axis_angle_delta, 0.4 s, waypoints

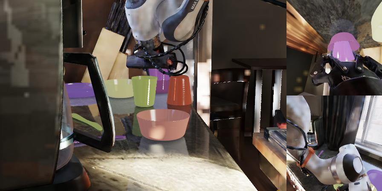R 389 -477 61, -24 -63 -74, 94 -34 -2, 75. Camera 479 1007 271, -2 -98 -19, -100 2 0

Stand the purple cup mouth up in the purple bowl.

position: 0.4 -0.3 -0.3; rotation: 0.52 -0.67 0.53 1.9; gripper: 8.8
